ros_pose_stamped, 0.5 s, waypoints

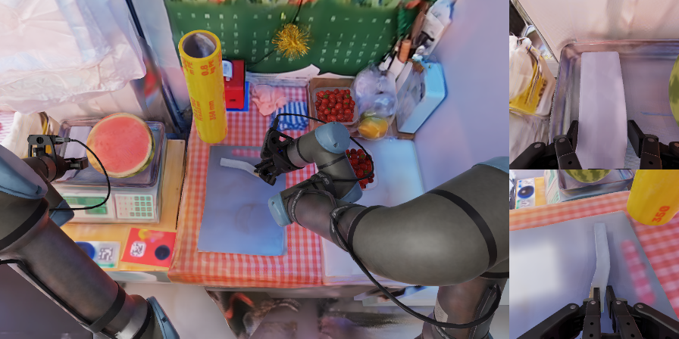R 549 -45 189, 14 55 -82, 97 -25 0, 12. L 605 535 129, 57 0 -82, 0 -100 0, 65. Camera 93 -6 1147, 43 -3 -90, 0 -100 3
right_pose: {position: {x: 0.5490, y: -0.0446, z: 0.1890}, orientation: {x: -0.753, y: -0.586, z: -0.235, w: 0.185}}
right_gripper: {position: 0.0120}
left_pose: {position: {x: 0.6046, y: 0.5351, z: 0.1291}, orientation: {x: 0.954, y: 0.000, z: 0.301, w: 0.002}}
left_gripper: {position: 0.0645}

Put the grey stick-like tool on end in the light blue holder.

right_pose: {position: {x: 0.5580, y: -0.0756, z: 0.2996}, orientation: {x: -0.761, y: -0.603, z: -0.194, w: 0.139}}
right_gripper: {position: 0.0004}
left_pose: {position: {x: 0.5753, y: 0.5235, z: 0.2380}, orientation: {x: 0.953, y: 0.000, z: 0.302, w: 0.002}}
left_gripper: {position: 0.0245}
